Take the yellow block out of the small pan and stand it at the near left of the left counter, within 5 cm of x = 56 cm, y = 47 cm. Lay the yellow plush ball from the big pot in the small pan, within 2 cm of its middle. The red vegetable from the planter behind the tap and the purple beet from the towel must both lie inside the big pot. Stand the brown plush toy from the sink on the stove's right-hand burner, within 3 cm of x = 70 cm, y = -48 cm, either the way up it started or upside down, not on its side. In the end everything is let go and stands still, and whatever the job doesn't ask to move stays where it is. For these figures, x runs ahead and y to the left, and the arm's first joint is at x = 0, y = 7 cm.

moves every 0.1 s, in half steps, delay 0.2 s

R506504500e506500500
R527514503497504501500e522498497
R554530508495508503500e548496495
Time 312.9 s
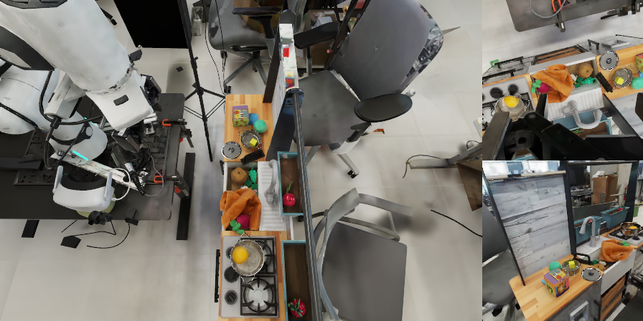C566 R447628324500599511523489597089e336563361

R592552514492512504500e581496492
R629576525490516505500e615498491
R659600535488520504500e647504491
R680626548485524506500e673514493
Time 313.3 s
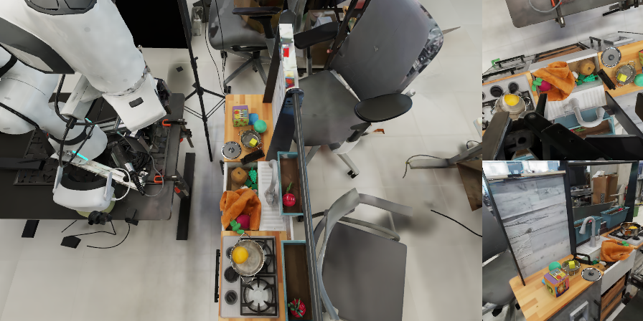C566 R453633325500600509525491596089e341563360

R694652564485526506500e692530500
R697680580488526504500e706548504
R644634555490520503500e653544503
R638650566491520501500e654558512
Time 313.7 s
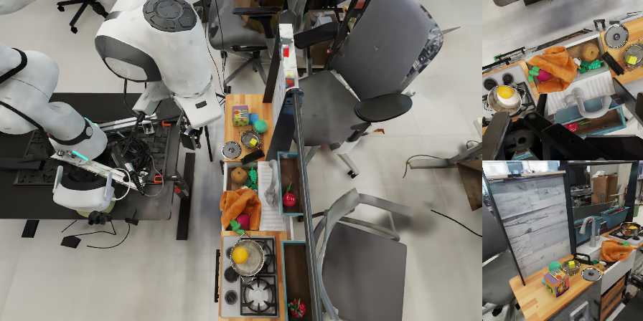C566 R477652334499600502534498594089e361564360

R637668582492522499500e655574523
R640704611492524497500e664596533
R605660589494518498500e628580527
R594684602496520499500e628598533
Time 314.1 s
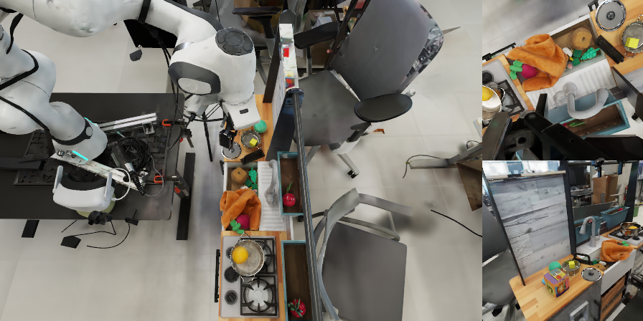C566 R496677346499600499543502590089e384572362

R583696611497522497500e622610537
R573720628499524497500e621628543
R553666598499518497500e592602533
R541672598501518498500e583610537
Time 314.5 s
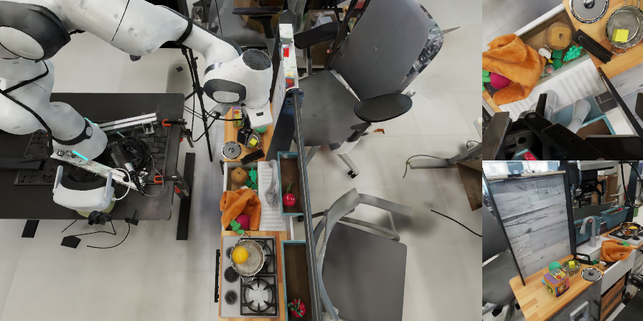C566 R508706364499600498550503586089e402585367

R530666593501518496500e571610535
R518666595503520497500e564612536
R508660594503518499500e555610536
R505634578503516499500e543594529
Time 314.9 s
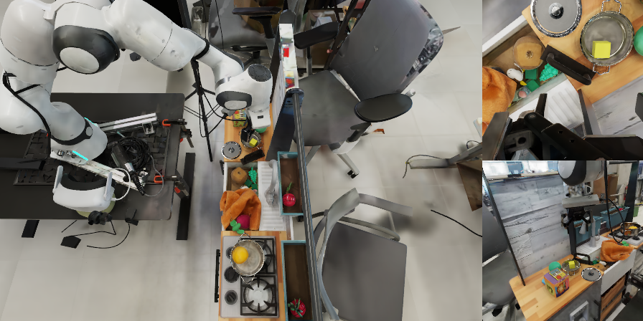C566 R511733380499600499557502582089e414600372

R508590551501512498500e529570520
R514546526501508496500e516542510
R516514508499506497500
R516498501
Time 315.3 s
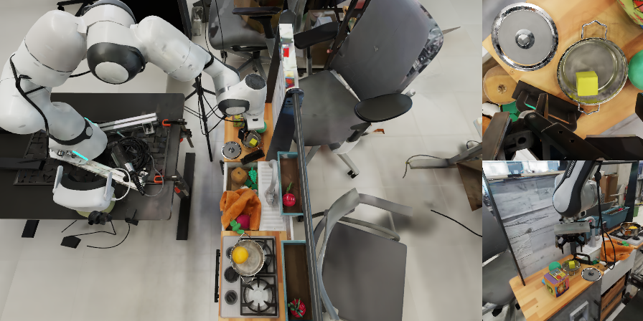C566 R509753392498600500562501579089e420612377

R513494500
R509496499
R505498497
hold
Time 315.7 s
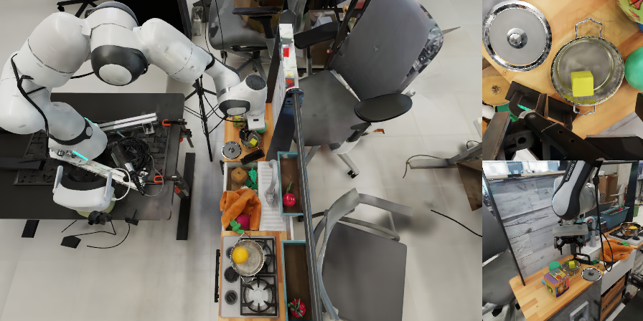C566 R511754392500600501562500578089e421614377

hold
hold
hold
hold
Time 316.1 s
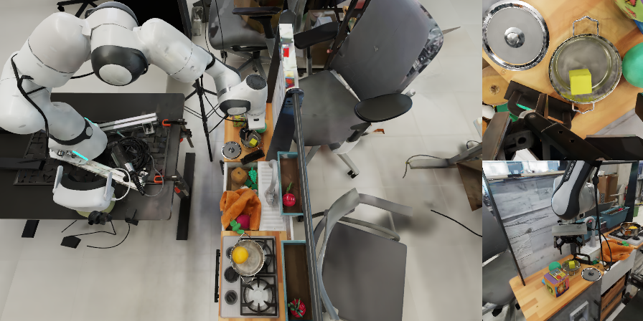C566 R511754392500600501564499577089e421614377

hold
hold
hold
hold
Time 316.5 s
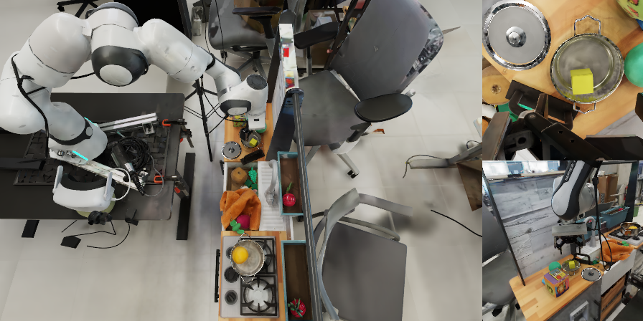C566 R511754392500600500564500577089e421615377

R501518503500500500460
R503538503500500500460
R508558503500500500460
R511572504501500498466
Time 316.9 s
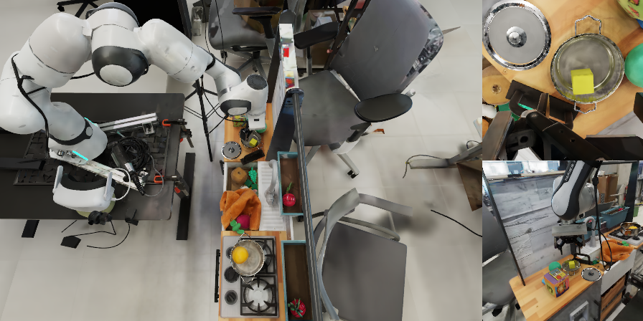C566 R511755392499600500563501577081e421616377

R514568503501500498475
R516560503501500496485
R518550504502500494495
R518544504502500494500
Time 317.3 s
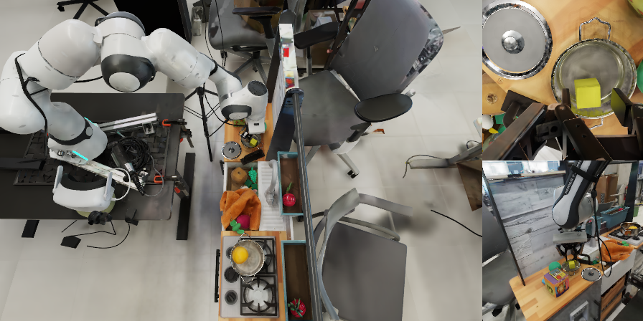C566 R510764392497600499563502577044e423622378

R518540504502500494500
R516538503502500494500
R516532503503500492500
R514526503503500492500
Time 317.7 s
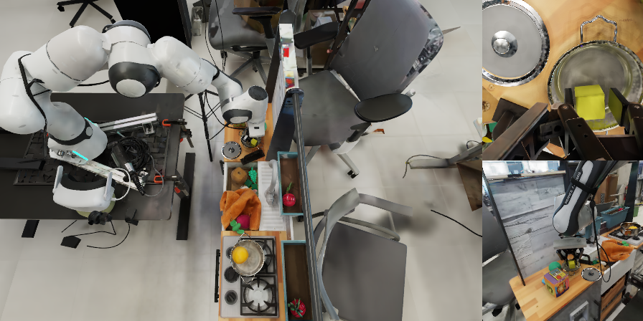C566 R511770392497600499563503577043e425627378

R512518502502500494500
R512510502502500494500
R512504502502500494460
R512502502502500494460
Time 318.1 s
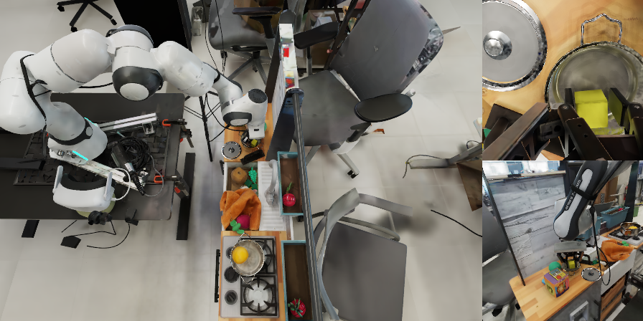C566 R511773392497600499563502577043e425631378

R510502501502500494460
R508502503502500494470
R506502502501500496470
R502502501501500498470
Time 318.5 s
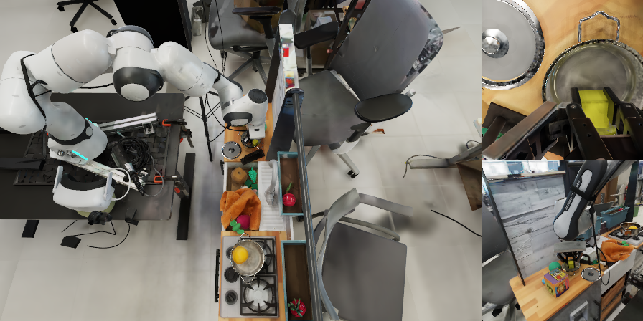C566 R512773392498600499563502577030e425631378

hold
hold
hold
hold
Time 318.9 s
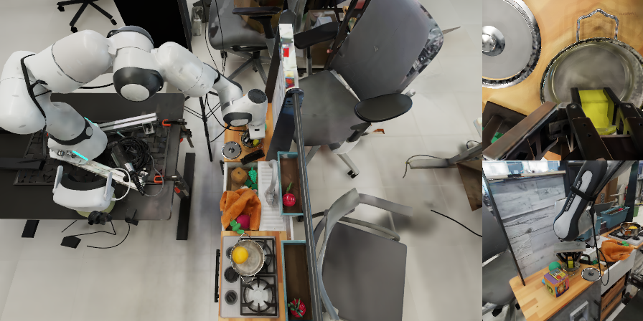C566 R513774392499600500563501577030e425631378

R488492498
R478484497
R478474497
R477464499
R477444501
R479426506
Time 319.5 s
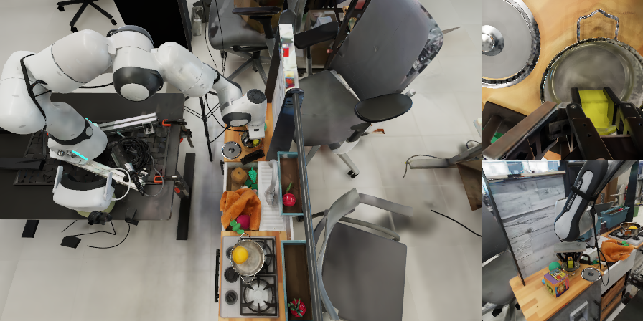C566 R513773392501600500563500577030e425630378

R482400517
R480380527
R474384533
R466396533500500506490
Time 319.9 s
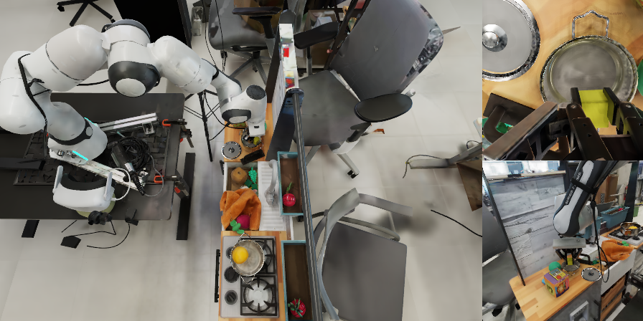C566 R514767394502600500563498578030e424625379

R461426521499502508490
R461454508499502508490
R465472499499502508490
R468480495499502508490
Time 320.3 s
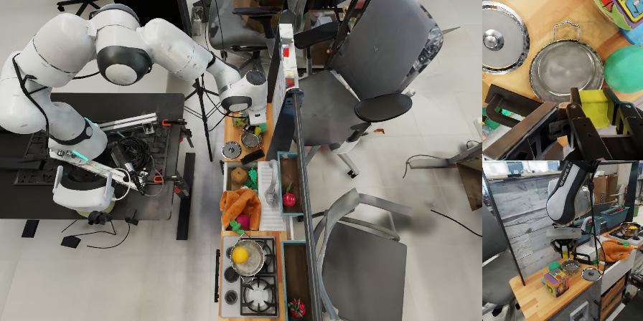C566 R514755399503600501563498578030e422617380

R472482497499502508490
R476478496500502506490
R480478497
R485482499
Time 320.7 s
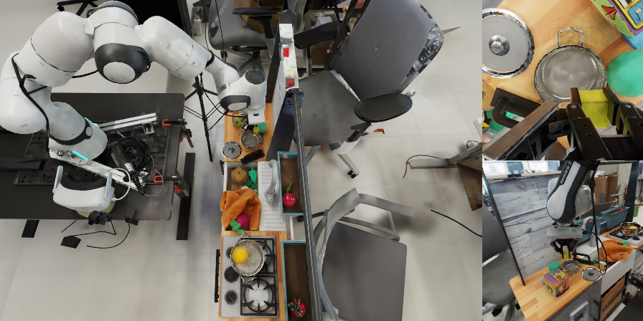C566 R512754398502600500563499578030e421615380

R490488499
R496496501
hold
R501506503
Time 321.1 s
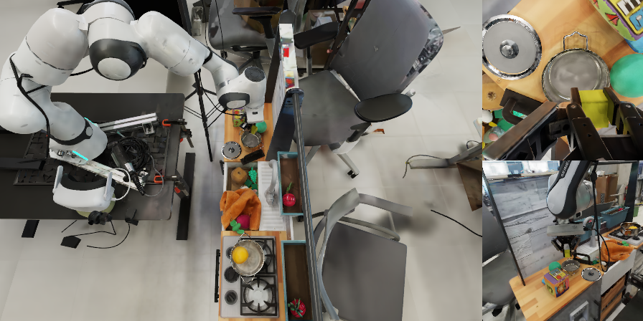C566 R510751398500600500563500577030e420612380

R503506503
R505506504
R508504503
R508504503
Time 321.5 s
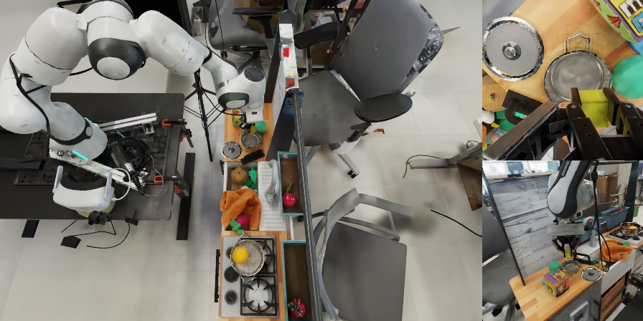C566 R509751398499600500564500577030e420612380

R508504503
R508504503
R508504503
R508504503
R508504503
R506504502
R506504502
R504504501
R504502501
R502502501
